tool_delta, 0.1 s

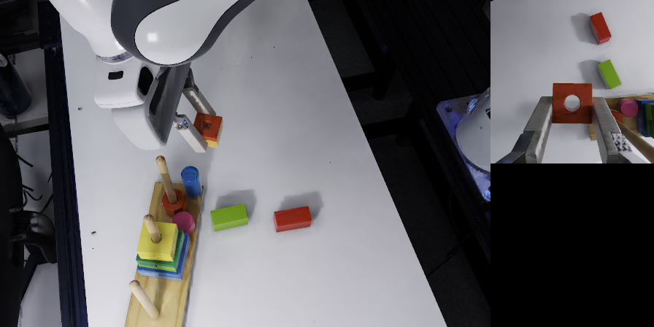R -65 655 426, 38 92 -5, -19 2 -98, 40. Camera 815, 0 87 49, 100 0 0

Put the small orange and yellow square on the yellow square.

R520548485498501497460
